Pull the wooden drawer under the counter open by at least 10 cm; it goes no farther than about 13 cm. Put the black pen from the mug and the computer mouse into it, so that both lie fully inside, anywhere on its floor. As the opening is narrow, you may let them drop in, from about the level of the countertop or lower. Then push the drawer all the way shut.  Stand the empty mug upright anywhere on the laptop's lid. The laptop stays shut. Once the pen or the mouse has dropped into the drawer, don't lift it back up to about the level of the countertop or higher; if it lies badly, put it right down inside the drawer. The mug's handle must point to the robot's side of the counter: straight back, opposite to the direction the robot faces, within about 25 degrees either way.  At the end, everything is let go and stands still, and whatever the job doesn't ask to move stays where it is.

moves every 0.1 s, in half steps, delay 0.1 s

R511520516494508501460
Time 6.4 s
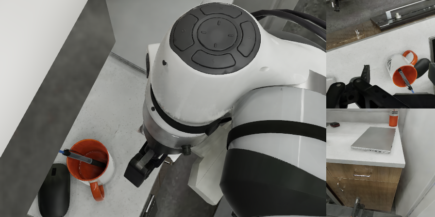C573 R497659275487599491438485423083e625581267

R524542535487514502460
R534560551481522503460
R529548546485518504460
R532548548485520505460
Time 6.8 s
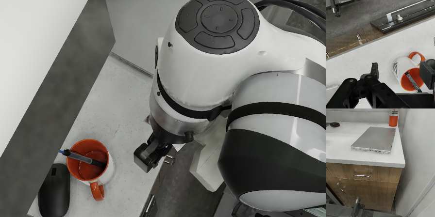C573 R500665280488598487433482428057e626581268

R534548549483520507469
R537556555480522509478
R531544546484518507487
R532546548484520507500
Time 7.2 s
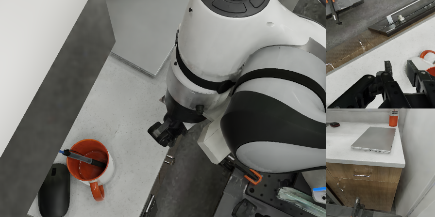C573 R505673287486597479426476437023e627582268

R532548548484520507500
R537556555483524507500
R531546546486518508500
R530548548486520508500
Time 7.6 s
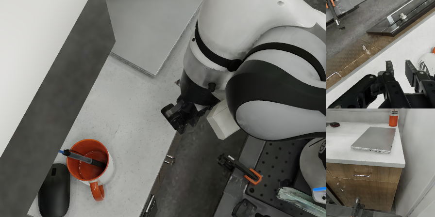C573 R510681293483595473420470447021e628582269

R530550548484520507500
R533558556483524507500
R526548547485518505500
R526552549485520505500
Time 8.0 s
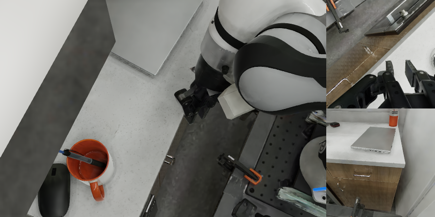C573 R515689300478592467416465459021e627582270

R527556553483520505500
R530564560481524505500
R526552551485518504500
R525556553487518502500
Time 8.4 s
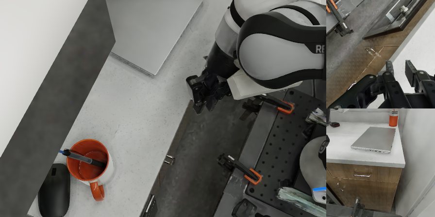C573 R520697306473588462413461471021e624580273

R525560553487518502500
R530568560485520504500
R526558551487516502500
R528564551487518502500e421484547
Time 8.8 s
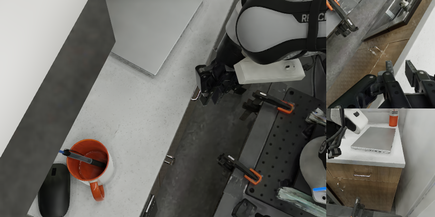C573 R524705313469585458411458481021e618578278

R525568553486520502500e409486555
R526576559484522501500
R521564554488518500500
R517568554493524505500
